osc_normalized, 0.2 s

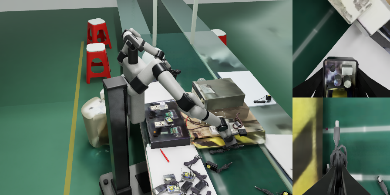R 509 -451 69, 51 -4 -86, -28 -95 -12, 8. L 446 241 152, 20 -40 -89, -91 -41 -2, 42. Base. Camera -473 -1368 1277, 33 76 -56, 92 -39 0

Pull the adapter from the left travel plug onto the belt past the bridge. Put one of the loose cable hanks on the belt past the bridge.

[-0.087, 0.083, 0.056, 0.077, -0.013, 0.033, 1.00, 0.157, 0.087, -0.042, -0.030, -0.020, 0.135, 1.00, 0.000, 0.000, 0.000]
